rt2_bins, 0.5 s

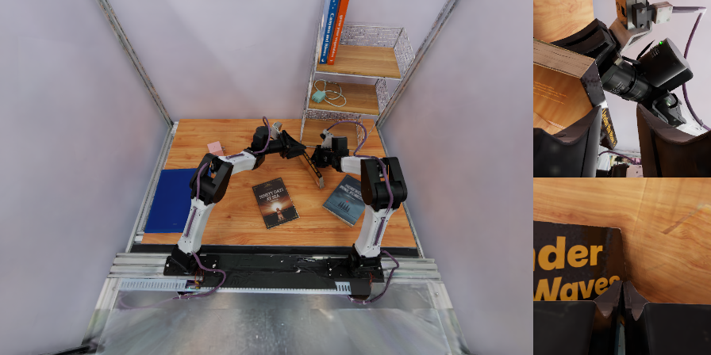R 477 -182 18, 61 51 -61, 26 -85 -45, 0. L 455 -123 145, 30 -94 -14, -1 -15 99, 28. Camera -114 11 864, 51 2 -86, 2 -100 -1

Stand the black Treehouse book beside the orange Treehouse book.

0 127 122 137 123 126 128 255 129 127 128 127 128 128 172
